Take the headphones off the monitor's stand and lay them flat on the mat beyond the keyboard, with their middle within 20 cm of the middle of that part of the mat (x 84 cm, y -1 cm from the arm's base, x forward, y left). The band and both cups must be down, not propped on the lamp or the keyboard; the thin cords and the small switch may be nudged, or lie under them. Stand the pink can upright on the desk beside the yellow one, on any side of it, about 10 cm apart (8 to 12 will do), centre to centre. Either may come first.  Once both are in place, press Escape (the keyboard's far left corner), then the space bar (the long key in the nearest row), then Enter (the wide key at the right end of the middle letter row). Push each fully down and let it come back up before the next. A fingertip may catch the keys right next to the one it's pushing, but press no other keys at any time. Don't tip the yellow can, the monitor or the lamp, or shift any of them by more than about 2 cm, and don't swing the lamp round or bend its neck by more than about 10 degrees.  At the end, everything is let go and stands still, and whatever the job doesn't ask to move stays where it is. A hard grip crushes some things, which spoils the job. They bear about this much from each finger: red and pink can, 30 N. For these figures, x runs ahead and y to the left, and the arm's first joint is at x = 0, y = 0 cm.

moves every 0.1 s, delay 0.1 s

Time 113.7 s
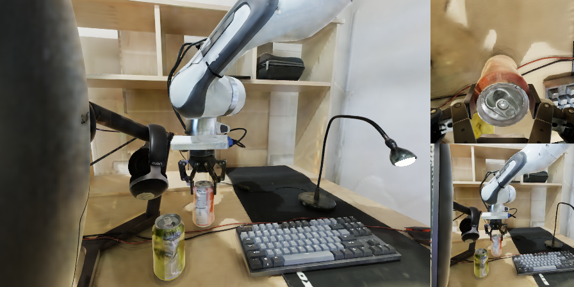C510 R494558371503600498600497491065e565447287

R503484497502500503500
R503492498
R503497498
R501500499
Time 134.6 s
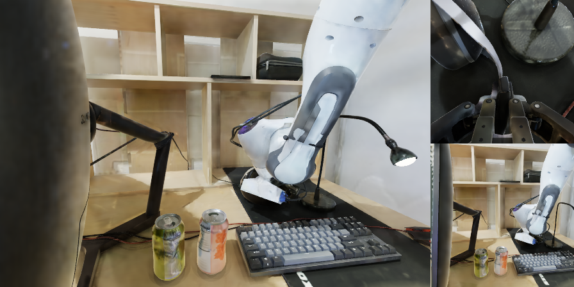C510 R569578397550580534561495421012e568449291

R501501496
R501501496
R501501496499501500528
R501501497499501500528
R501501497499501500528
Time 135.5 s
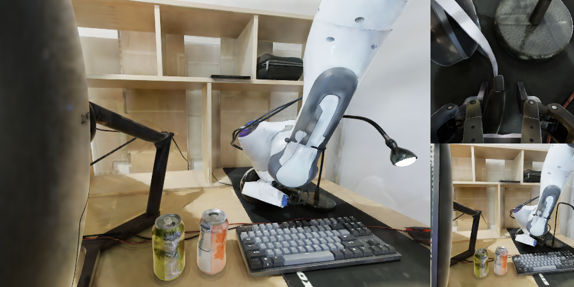C510 R570579395550580532561493421041e568449291

R498494505
R498495504
R500497502
hold
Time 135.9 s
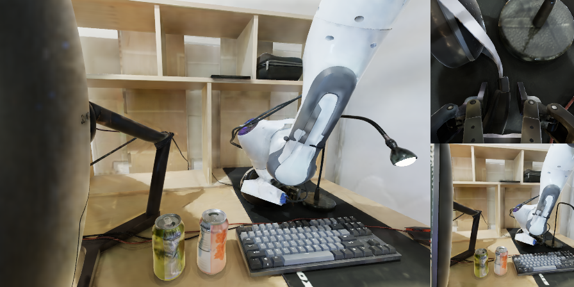C510 R569578396550580533561495421041e568449291

hold
R494488493
R485476488
R472459480
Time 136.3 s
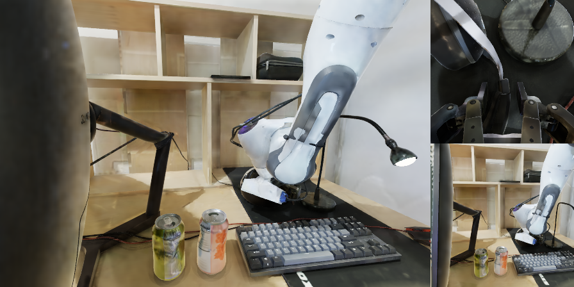C510 R569576396550580533560495420041e568447289

R463447471498500501500
R455455457495502505460
R451466447491504509460
R449482440488506512463
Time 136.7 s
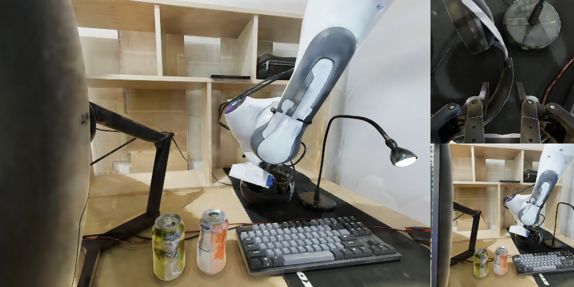C510 R555562389547583530558496419028e568440283

R449492438486507514473
R449497438486507516483
R449499440486508516493
R454504446488507514500
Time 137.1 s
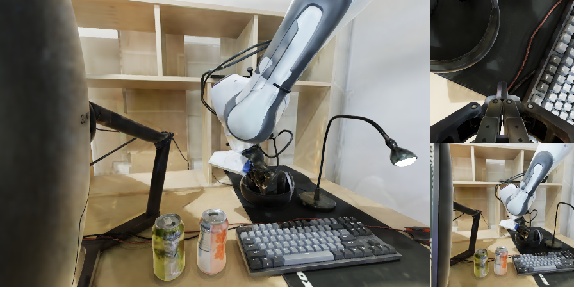C510 R537560371535593514552494415000e569434278

R460508451490506511500
R469516461493503507500
R477522468496502504500
R485522477498502502500
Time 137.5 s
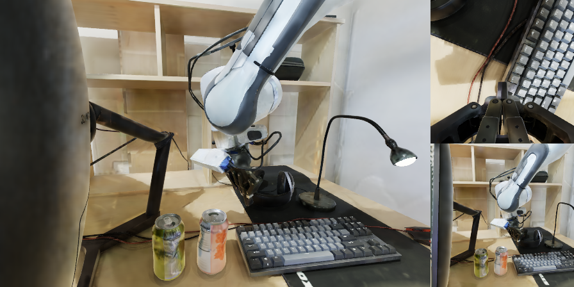C510 R525562358527596505550491414000e569433276

R487522484
R490518492
R493514497
R495511500
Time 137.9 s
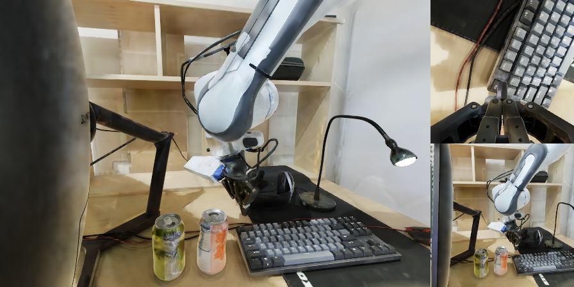C510 R523565354527596503549489414000e568433276

R496510501
R496509501
R496509501
R497508501
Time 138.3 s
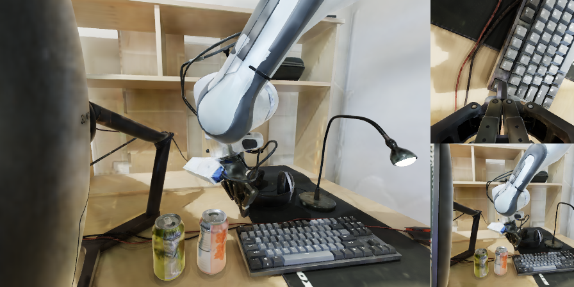C510 R523566354526596504549490413000e568434276

R498506501
R499503501
hold
hold
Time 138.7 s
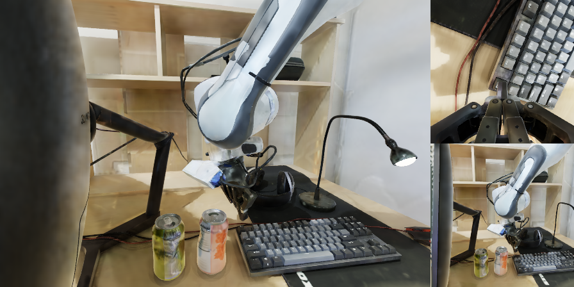C510 R522568354526597504548491413000e567434276

hold
hold
hold
hold
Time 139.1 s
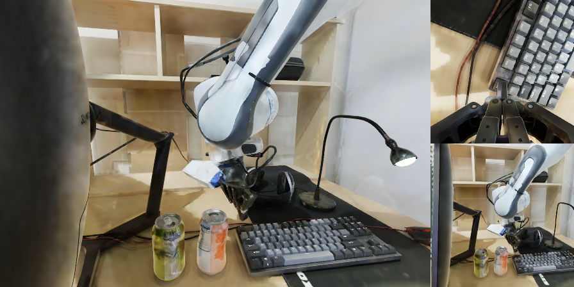C510 R522568354526597504548491413000e567435276

R500503500
R500508500
R500512500
R500516500
R500518500
R500519500
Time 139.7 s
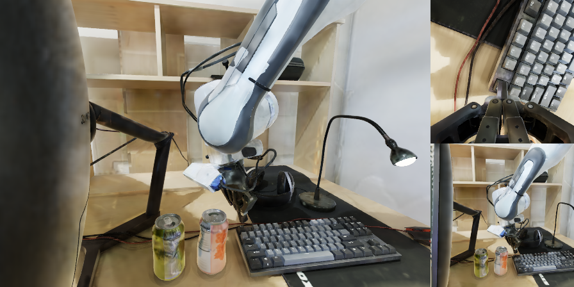C510 R522571354526597504548491413000e566436277

R500518501
R500516501
R500511502
R500508502
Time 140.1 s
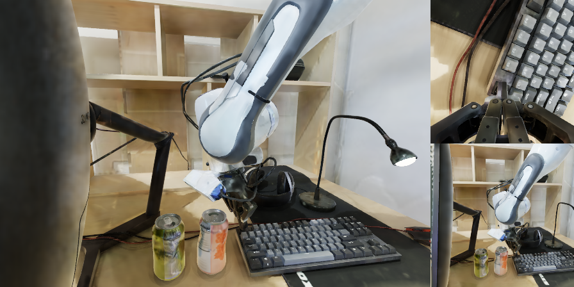C510 R522574353525597504548491413000e565437278

R500508502
R500508502
R500508502
R500508502
R500508502
R500508502
R500495502
R500483502
R503473500
R507463497500500498500
R526469485500503495500
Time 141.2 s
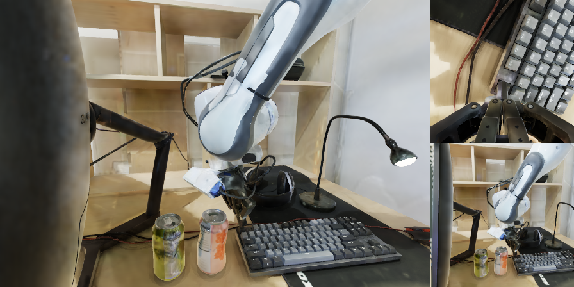C510 R522571355525597505548492412000e566436277

R544477474499505492500
R558488464499507489500
R566493459500507488500
R568494458501507487500
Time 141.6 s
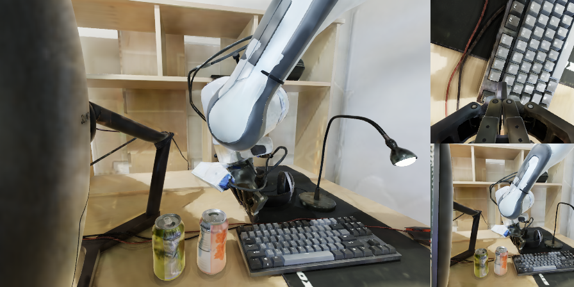C510 R533569349531595502541489409000e569431273

R568493457501507487500
R564491460501506488500
R559490464502506489500
R550490470502504490500
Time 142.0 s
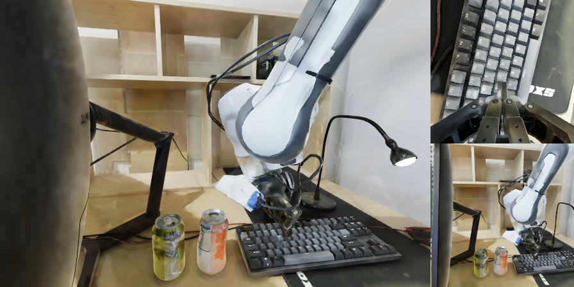C510 R550570339541591499531485406000e572427269

R541491475501503492500
R529495482501501493500
R521498487501500495500
R514502492501499496500
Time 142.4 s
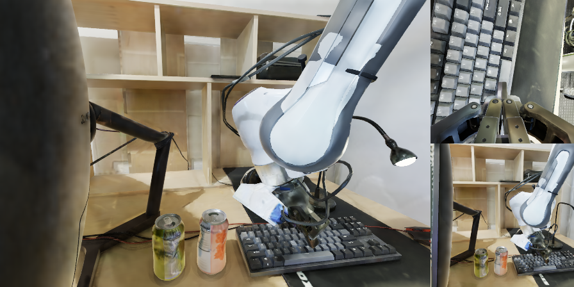C510 R559572333545589497527484405000e574425267

R510506496501499497500
R507510499502498497500
R505514501502498498500
R505517502502497498500
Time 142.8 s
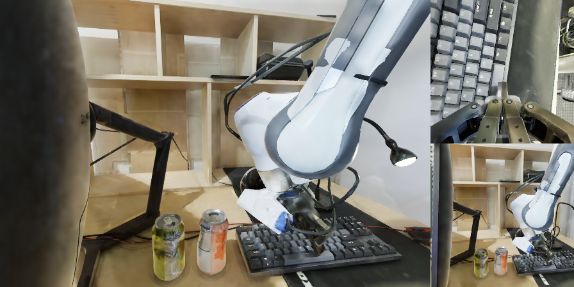C510 R560574331546589497526483405000e574425268

R504517502501497498500
R504512503501497498500
R504508503
R504508503
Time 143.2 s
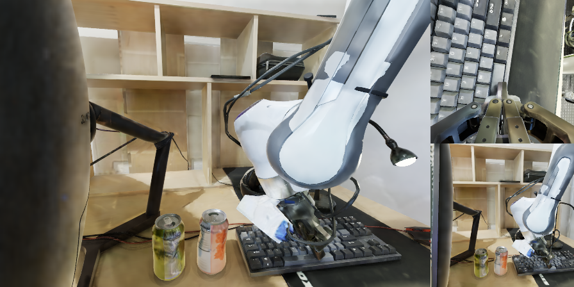C510 R560576331546589497526484405000e573426269

R504508503
R504508503
R504508503
R504508503
R504508503
R504495503
R504482503
R509472505501499497500
R513462507501500496500
R532466516501504490500
R548474524502507486500
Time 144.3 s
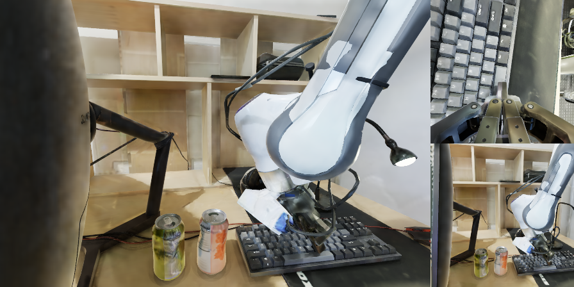C510 R563571333548588497523484404000e574425268

R558484530502509483500
R562492534502510481500
R555497532502510482500
R547500530502509483500
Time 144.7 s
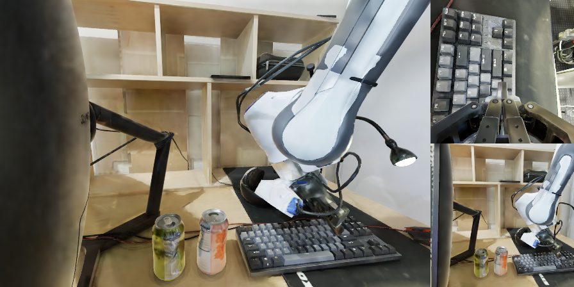C510 R579567341559580493510484402000e575426270

R534503523501506487500
R524505518500503489500
R515508512500501492500
R510510509500500493500
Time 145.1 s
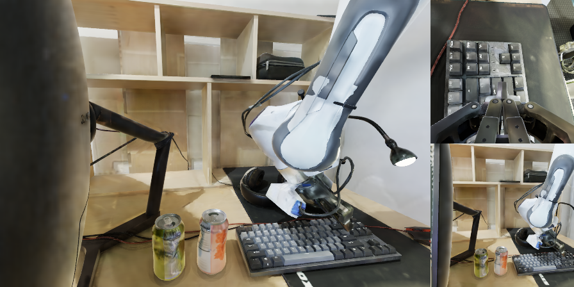C510 R586570345565576490502485401000e572431275

R508512507500499495500
R507514507500499496500
R506514507500498496500
R505515507500498497500
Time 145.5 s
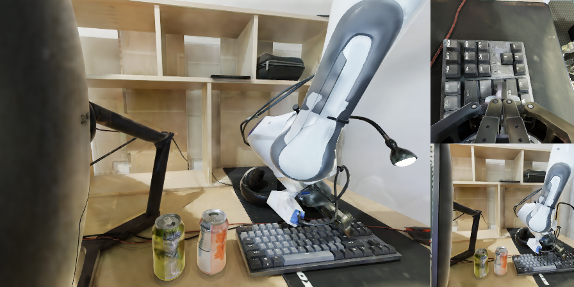C510 R587573345566574489501484401000e570434278

R504511508500498498500
R503507507
R503507507
R503507507
R503507507
R503507507
R503507507
R503507507
R503496507
R503486507
R500475506501498499540
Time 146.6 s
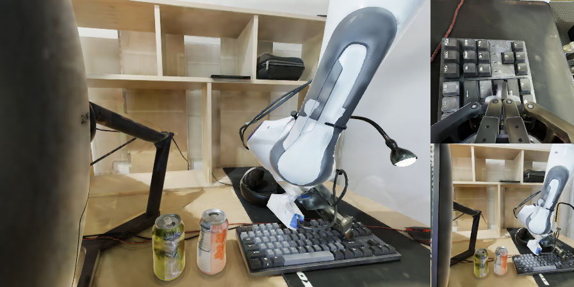C510 R587575345567573489501484401000e570435278

R497465504500498498540
R484456497500498498540
R471452491499497498540
R461453486498497498540
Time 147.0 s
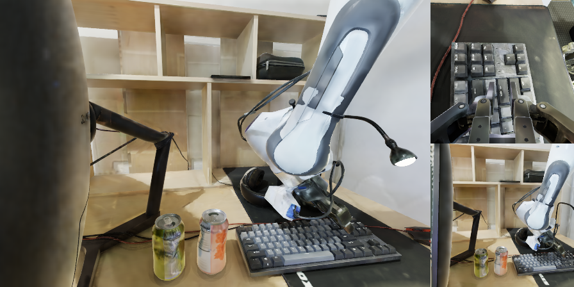C510 R584567347567574490501486401032e570432276

R458456483498498499540
R463462483498500499540
R469467485498501499539
R478473488498501499529
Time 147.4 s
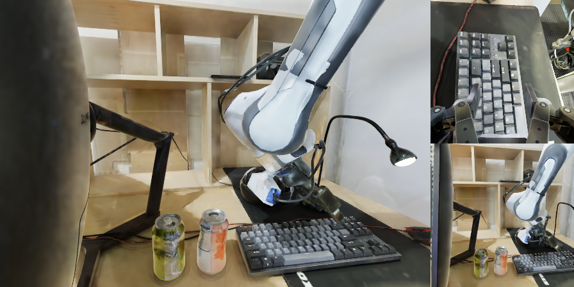C510 R571557343567573492504486401069e570429270

R483477490498501499520
R491483492498501498510
R496486493
R500489494
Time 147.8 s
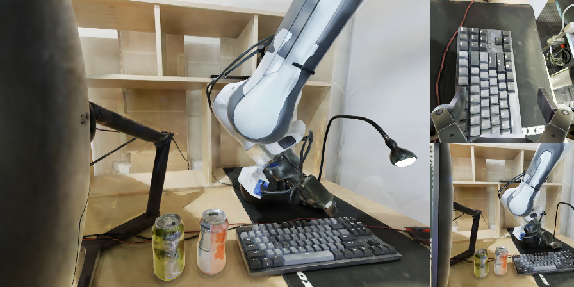C510 R566554342567573492504486401089e570428269

R501490495
R501490495
R501490495
R500492496
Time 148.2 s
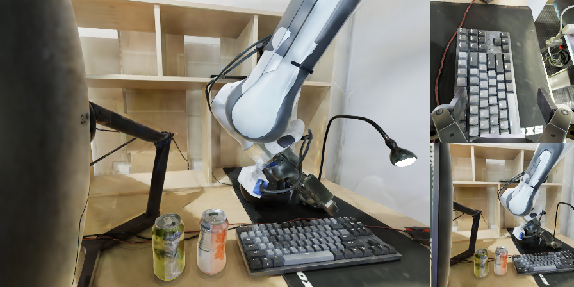C510 R567553341568572491503485401089e570428269

R500494497
R501497499
hold
hold
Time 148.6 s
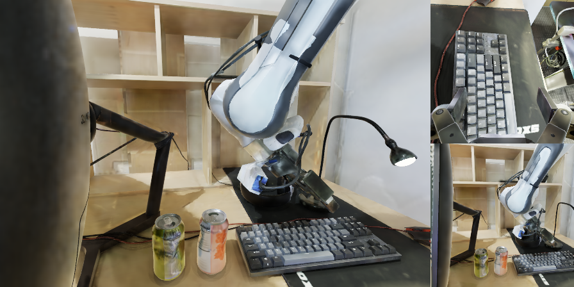C510 R566551341569572490503484401089e570427268

hold
hold
hold
hold
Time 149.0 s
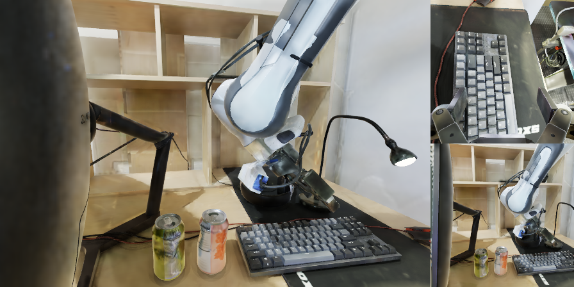C510 R567551341568572490502484401089e571427268

hold
hold
hold
hold
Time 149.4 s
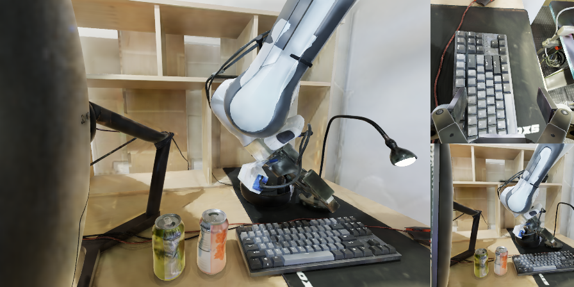C510 R567551341568572490502484401089e571427268

hold
hold
hold
hold
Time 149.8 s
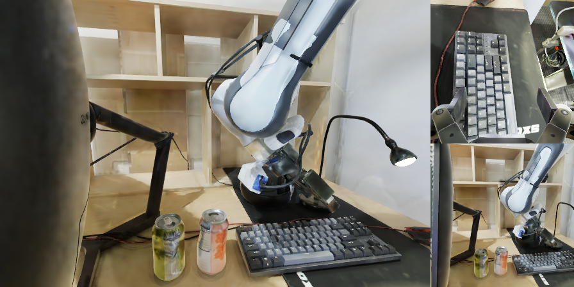C510 R567551341568572490502484401089e571427268

hold
hold
hold
hold
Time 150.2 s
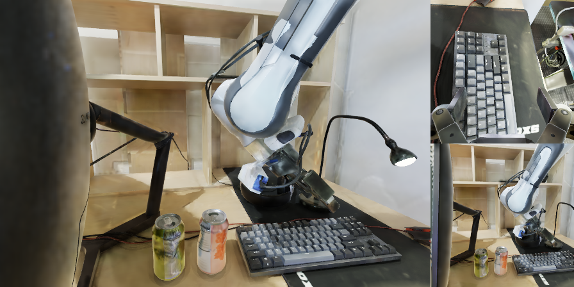C510 R567552341568572490502484401089e571427268

done
